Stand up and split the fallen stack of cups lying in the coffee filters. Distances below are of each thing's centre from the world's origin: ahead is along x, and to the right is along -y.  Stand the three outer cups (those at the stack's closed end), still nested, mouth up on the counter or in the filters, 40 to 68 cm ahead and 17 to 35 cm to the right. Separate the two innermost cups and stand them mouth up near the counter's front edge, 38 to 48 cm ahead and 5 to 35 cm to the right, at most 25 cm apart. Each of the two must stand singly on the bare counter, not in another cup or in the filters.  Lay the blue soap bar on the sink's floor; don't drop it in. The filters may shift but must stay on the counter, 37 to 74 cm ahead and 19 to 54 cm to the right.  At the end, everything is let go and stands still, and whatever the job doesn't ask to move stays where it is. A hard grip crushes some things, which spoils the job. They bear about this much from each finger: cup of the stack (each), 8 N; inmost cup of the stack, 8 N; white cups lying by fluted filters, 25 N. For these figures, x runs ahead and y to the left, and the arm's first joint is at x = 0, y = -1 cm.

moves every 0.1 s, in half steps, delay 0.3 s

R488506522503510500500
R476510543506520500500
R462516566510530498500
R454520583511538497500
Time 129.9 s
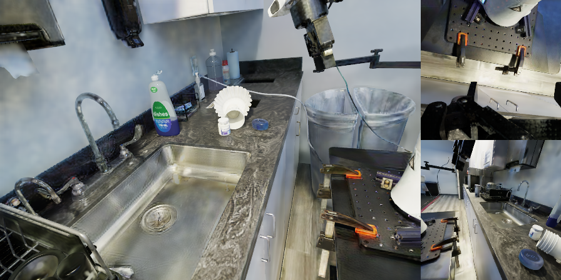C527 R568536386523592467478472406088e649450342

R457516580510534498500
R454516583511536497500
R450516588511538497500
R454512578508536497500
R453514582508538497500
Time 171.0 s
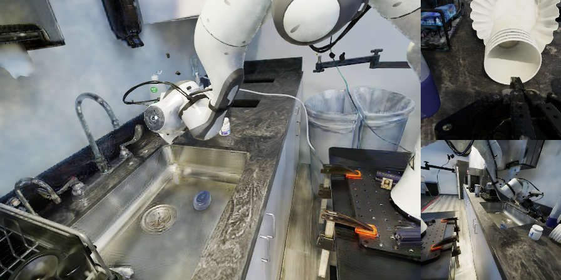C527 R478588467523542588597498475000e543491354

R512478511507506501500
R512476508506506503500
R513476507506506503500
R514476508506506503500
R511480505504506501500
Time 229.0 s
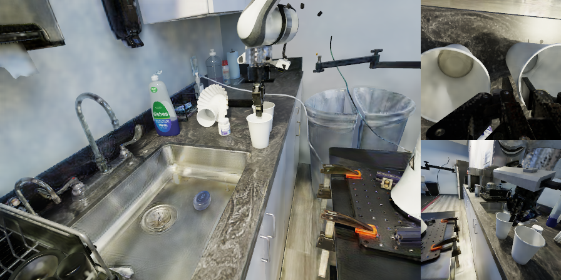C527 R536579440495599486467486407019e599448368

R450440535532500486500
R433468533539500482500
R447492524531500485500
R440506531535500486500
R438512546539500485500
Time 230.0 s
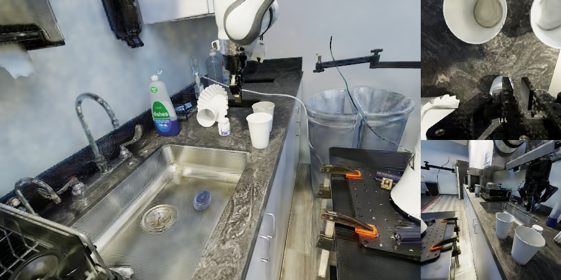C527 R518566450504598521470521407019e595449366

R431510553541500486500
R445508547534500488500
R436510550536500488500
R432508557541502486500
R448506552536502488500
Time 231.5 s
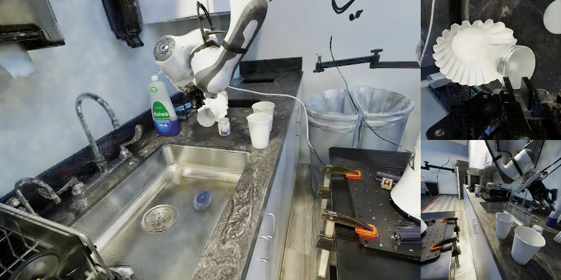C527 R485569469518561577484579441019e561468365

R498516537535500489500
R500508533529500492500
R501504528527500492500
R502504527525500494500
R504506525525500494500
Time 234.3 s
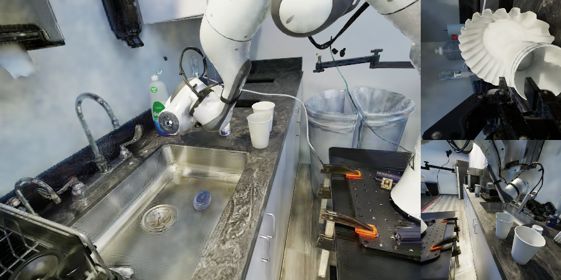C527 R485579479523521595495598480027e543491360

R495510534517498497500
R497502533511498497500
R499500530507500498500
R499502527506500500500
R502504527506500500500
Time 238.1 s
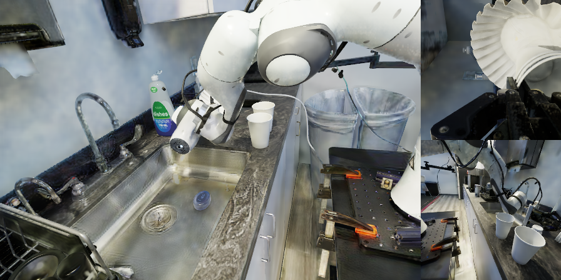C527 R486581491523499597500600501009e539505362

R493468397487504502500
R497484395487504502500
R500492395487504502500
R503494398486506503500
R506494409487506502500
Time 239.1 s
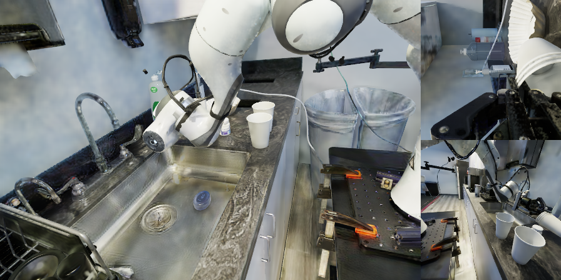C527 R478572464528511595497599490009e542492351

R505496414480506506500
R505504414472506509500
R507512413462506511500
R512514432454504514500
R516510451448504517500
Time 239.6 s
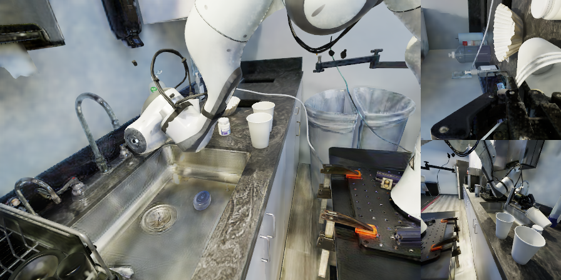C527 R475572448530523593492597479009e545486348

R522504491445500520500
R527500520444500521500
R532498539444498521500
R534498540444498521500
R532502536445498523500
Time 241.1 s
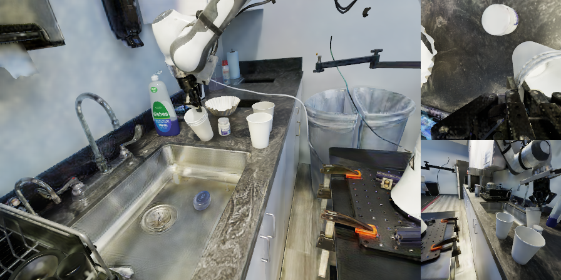C527 R483573457511595528469530410009e567466375

R502530516473502508500
R505530518479502505500
R505530518480502503500
R503530517482502502500
R503530517482502502500
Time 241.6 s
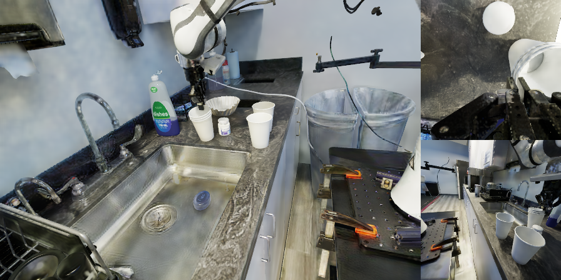C527 R485573462502599510468510406009e570467383

R505530518483504503500
R503528517484504502500
R503526511489504500500
R502524507493504499500
R500524503
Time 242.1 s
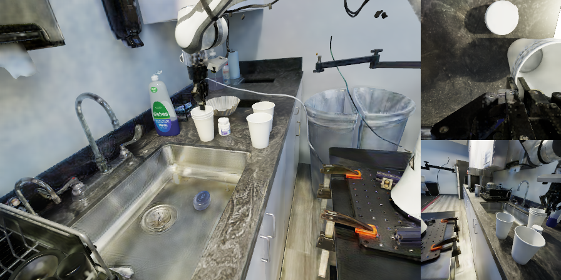C527 R485575464499600499468499405009e571470387

R501522501
R501522501
R503520503
R503514503
R503508503
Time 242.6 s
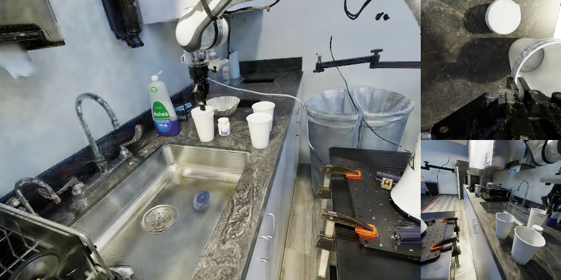C527 R485576465498600496468496405009e570472390

R503500503
R503496503
R501496501
hold
hold
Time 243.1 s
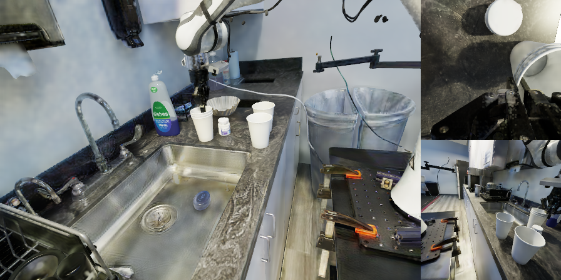C527 R485578465499600496467495406009e569473390

hold
hold
hold
hold
hold
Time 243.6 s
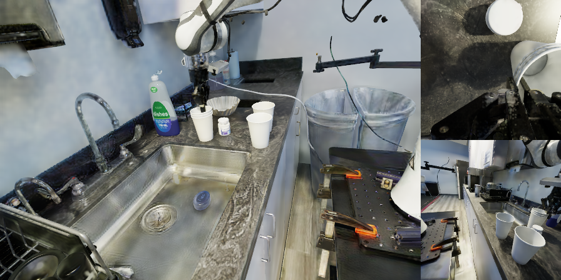C527 R485578465499600496466496406009e569473390

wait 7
R503498500500498500518
R503498500500498500518
R503498500500498500515
R503498500500498500505
hold
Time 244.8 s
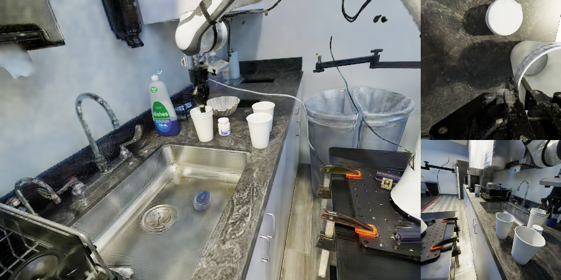C527 R485578465499600496466496406021e569473390

hold
hold
hold
hold
hold
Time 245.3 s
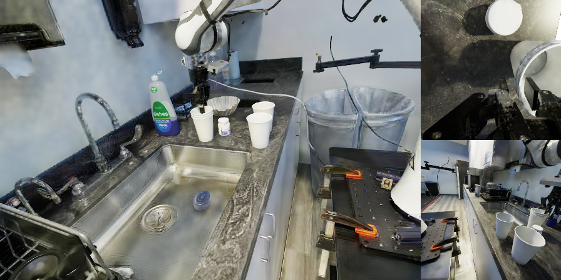C527 R485578465499600496466496406027e569473390

hold
R503476500
R501452501
R501416501501500501540
R500390503501500501540
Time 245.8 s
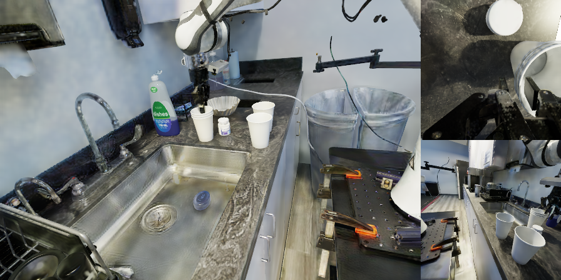C527 R485578465499600496467496406027e570472389

R499374504503500500540
R497370506501500499540
R496380507501502499539
R493392510501502499529
R492434512503502497519
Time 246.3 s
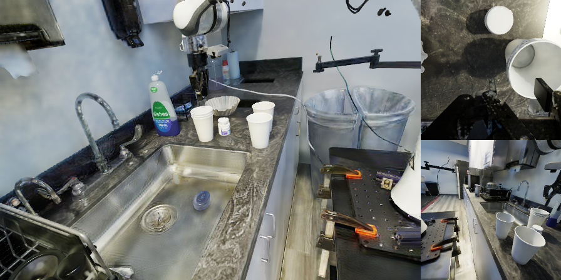C527 R486559464498600496467495406059e573468387

R490468510503502497510
R490496510
R490506510
R489508512
R489508512
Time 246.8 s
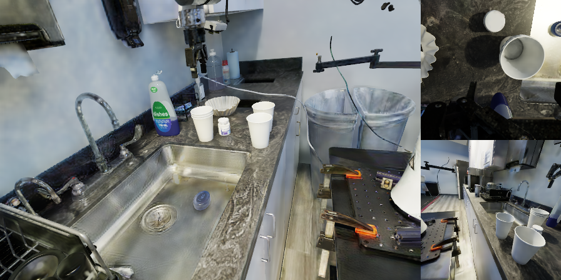C527 R487544464498600495468495406088e575465385

R489508512
R490506510
R492502506
R496500504
hold
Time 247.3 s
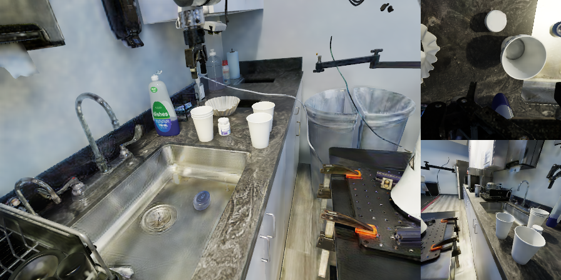C527 R486545465499600496467496406088e575466386

hold
hold
hold
hold
hold
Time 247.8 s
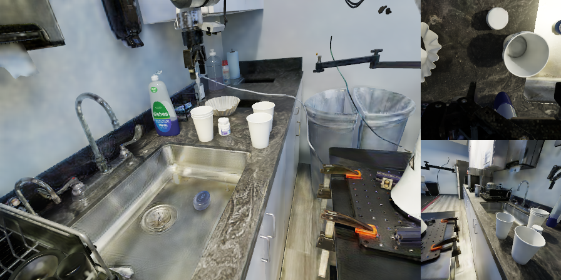C527 R485546466500600497466497406088e574467386

hold
hold
hold
hold
hold
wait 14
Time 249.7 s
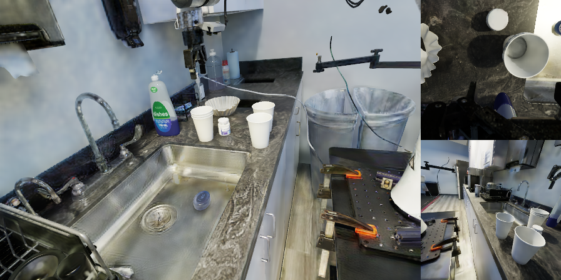C527 R486545466500600497466497406088e574467386

done
